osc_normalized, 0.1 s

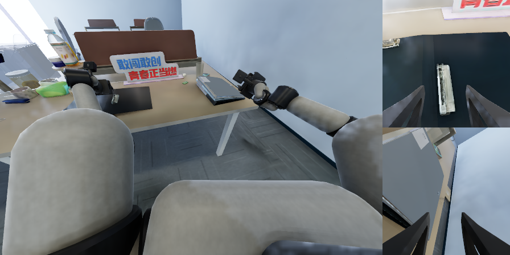R 616 -201 147, 96 16 -22, 27 -47 84, 37. L 627 530 100, 82 19 -54, 22 -97 -1, 51. Base. Camera 64 62 383, 69 0 -72, 0 -100 0

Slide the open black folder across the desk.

[0.000, 0.000, 0.000, 0.000, 0.000, 0.000, 0.15, -0.007, -0.003, -0.029, -0.006, 0.013, 0.002, -0.16, 0.000, 0.000, 0.000]
